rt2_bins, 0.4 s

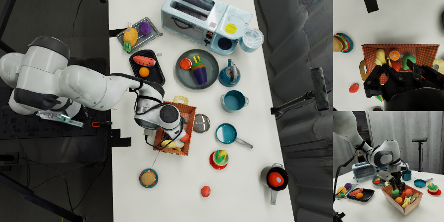R 542 -157 112, 1 1 -100, 23 97 1, 67. Camera 518 -342 1285, 1 23 -97, 100 -4 0

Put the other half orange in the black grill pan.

0 127 128 87 128 128 128 63
